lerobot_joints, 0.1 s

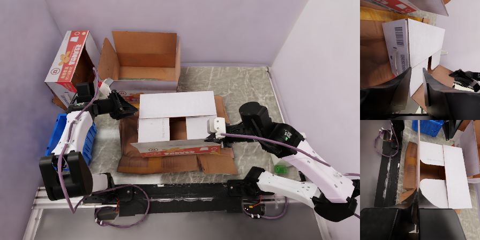R joints 48 47 61 -49 -31 -35, 110 -85 286, 12 87 -48, 96 2 27, 2. L joints 6 75 55 -32 54 -28, 291 192 207, 45 -76 -46, -2 -53 85, 30. Camera -191 45 943, 50 -6 -86, -5 -100 4
{"right_j1.pos": 47.9, "right_j2.pos": 47.3, "right_j3.pos": 61.4, "right_j4.pos": -48.7, "right_j5.pos": -30.8, "right_j6.pos": -35.0, "right_grip.pos": 2, "left_j1.pos": 5.8, "left_j2.pos": 74.7, "left_j3.pos": 54.7, "left_j4.pos": -32.3, "left_j5.pos": 53.7, "left_j6.pos": -28.1, "left_grip.pos": 36}

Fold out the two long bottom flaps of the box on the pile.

{"right_j1.pos": 47.9, "right_j2.pos": 47.5, "right_j3.pos": 61.4, "right_j4.pos": -48.5, "right_j5.pos": -31.0, "right_j6.pos": -35.3, "right_grip.pos": 0, "left_j1.pos": 5.3, "left_j2.pos": 74.9, "left_j3.pos": 53.9, "left_j4.pos": -31.1, "left_j5.pos": 53.5, "left_j6.pos": -28.5, "left_grip.pos": 36}
